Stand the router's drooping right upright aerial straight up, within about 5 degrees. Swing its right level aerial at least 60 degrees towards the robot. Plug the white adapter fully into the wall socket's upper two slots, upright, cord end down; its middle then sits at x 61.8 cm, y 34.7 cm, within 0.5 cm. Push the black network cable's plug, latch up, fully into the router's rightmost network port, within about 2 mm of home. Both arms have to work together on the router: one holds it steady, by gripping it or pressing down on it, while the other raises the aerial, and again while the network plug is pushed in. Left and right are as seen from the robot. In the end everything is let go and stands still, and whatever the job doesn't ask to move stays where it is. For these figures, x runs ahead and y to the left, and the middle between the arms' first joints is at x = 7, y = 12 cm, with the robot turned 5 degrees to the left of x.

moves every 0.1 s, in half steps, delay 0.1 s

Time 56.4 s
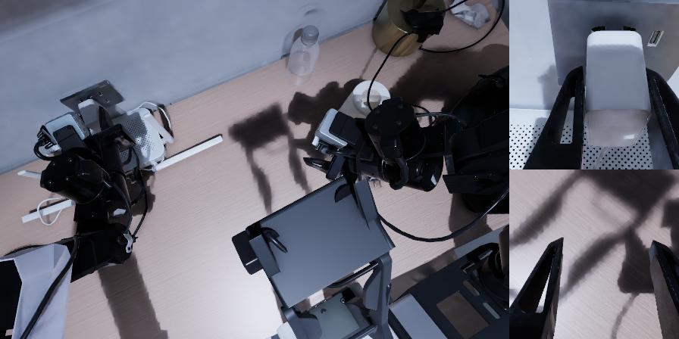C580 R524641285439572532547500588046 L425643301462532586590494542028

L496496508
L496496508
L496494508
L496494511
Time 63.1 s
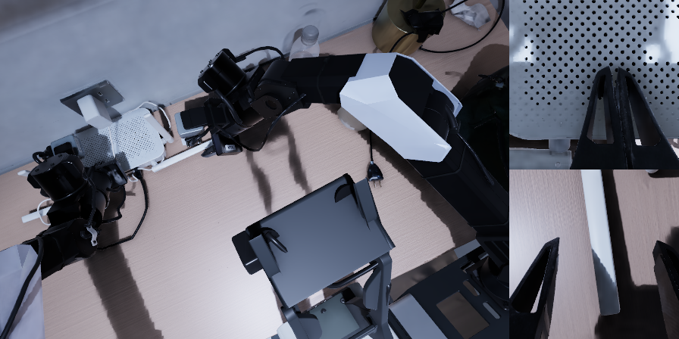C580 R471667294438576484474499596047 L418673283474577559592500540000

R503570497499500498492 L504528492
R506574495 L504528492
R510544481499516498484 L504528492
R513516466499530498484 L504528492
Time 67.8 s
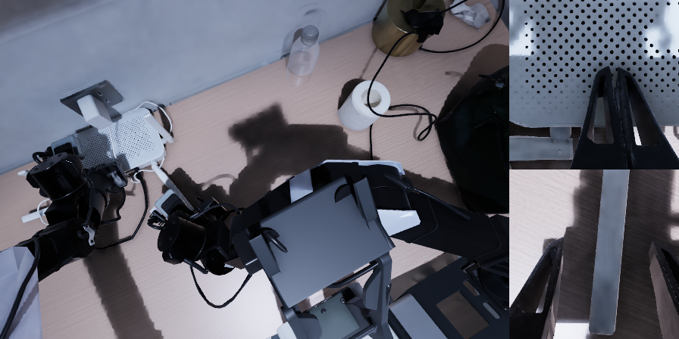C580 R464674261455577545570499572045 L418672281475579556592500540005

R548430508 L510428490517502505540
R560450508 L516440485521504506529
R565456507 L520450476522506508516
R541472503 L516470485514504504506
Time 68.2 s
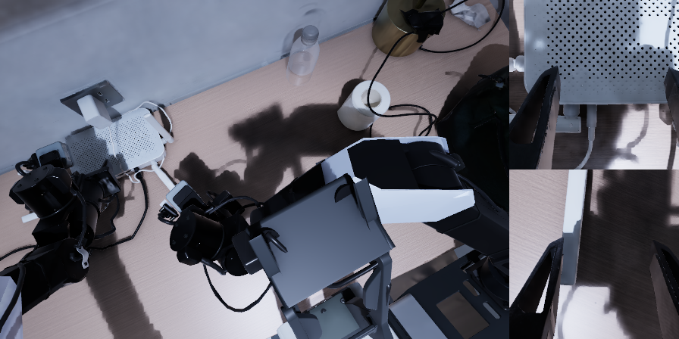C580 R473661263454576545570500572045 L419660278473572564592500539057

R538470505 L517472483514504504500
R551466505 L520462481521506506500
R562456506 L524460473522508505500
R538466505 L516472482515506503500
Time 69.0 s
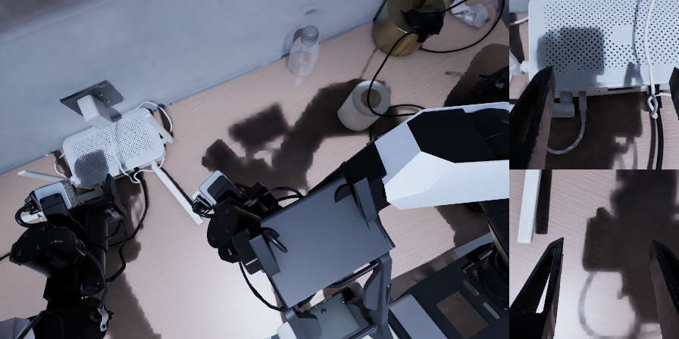C580 R486652265453576545570501571045 L425649270472551581595500533060

L511482488510504502500
L513480487513504503500
L511482486511502504500
L510488487507502502500
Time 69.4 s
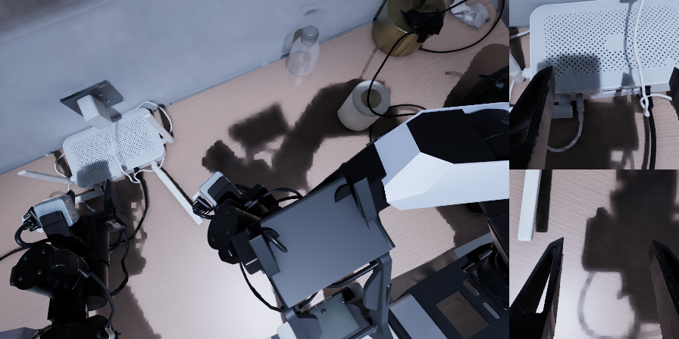C580 R486652264453576545570501571045 L427645267473544586595500531060

L511490491507502502500
L511488491507504502500
L511488491507504502500
L511490491507502502500
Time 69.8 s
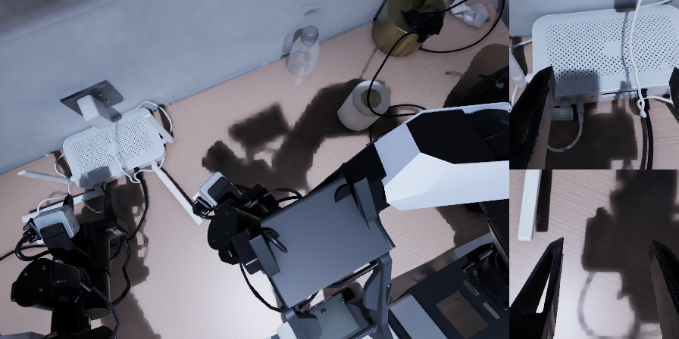C580 R486652264453576545570501571045 L428642265473539588596500529060

L506494495
L506500498
L506502501
L506502501
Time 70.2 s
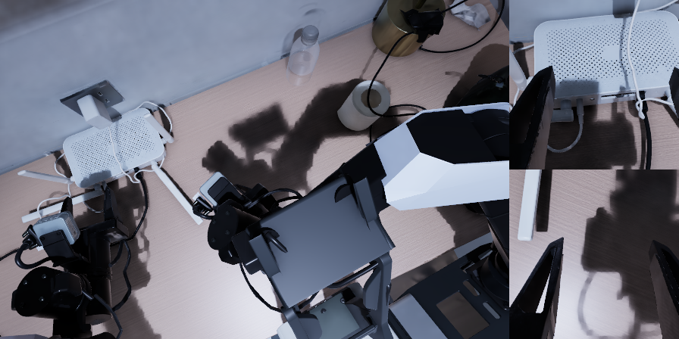C580 R486652264453576545570501571045 L428641264472536589596501529060

L506502501
L506502501
hold
hold
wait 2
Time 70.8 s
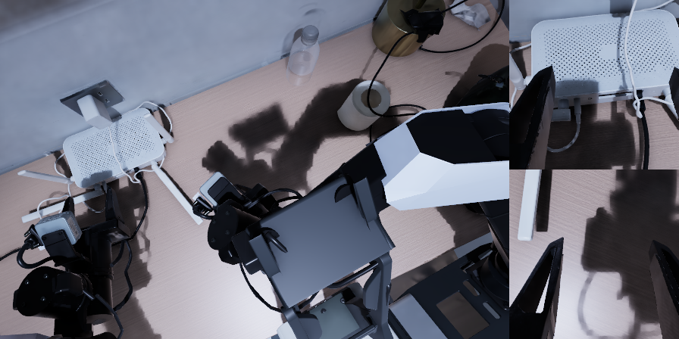C580 R486652264453576545570501571045 L429641264473536589596500529060

hold
hold
hold
hold
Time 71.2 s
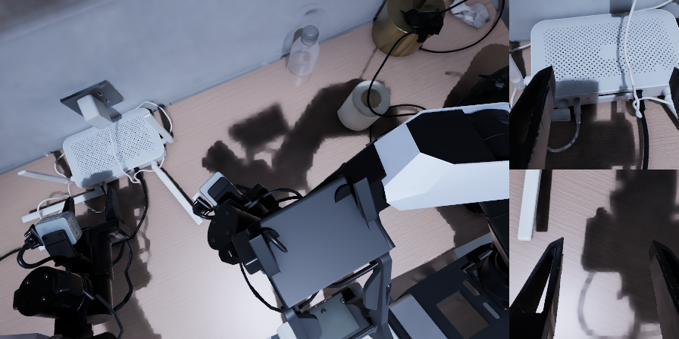C580 R486652264453576545570501571045 L429641264473537589596500529060

hold
hold
hold
hold
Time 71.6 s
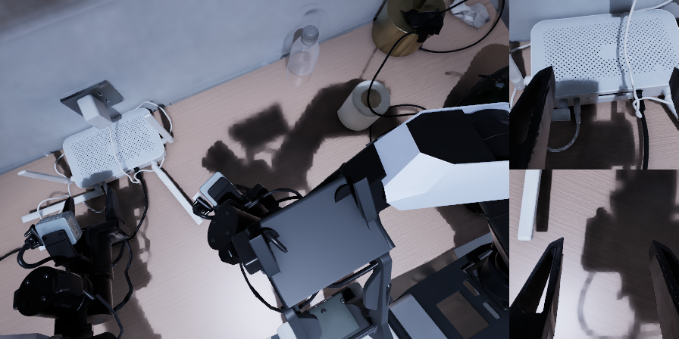C580 R486652264453576545570501571045 L429641264473537589596500529060

hold
hold
hold
hold
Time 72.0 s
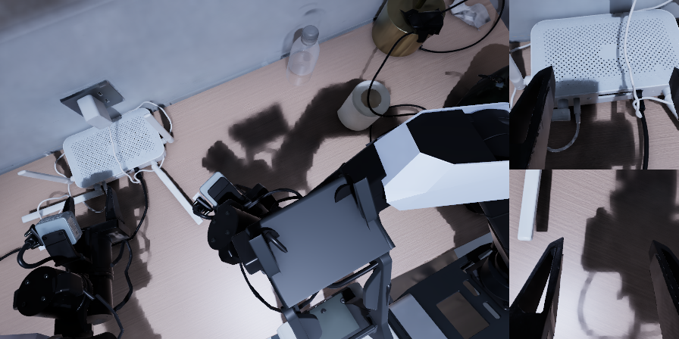C580 R486652264453576545570501571045 L429641264473537589596500529060

done
